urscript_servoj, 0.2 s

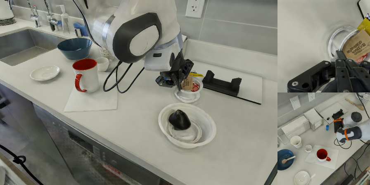R joints -37 17 5 -135 -8 177 104, 532 -307 63, 37 -19 -91, 72 -56 41, 2. Camera 84 -421 396, 66 41 -63, 52 -85 0
servoj([-0.6405, 0.3017, 0.0904, -2.3641, -0.1423, 3.0966, 1.8096])
rq_move(249)

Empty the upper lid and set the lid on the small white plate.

servoj([-0.6747, 0.2997, 0.1236, -2.3684, -0.1247, 3.1117, 1.7721])
rq_move(255)
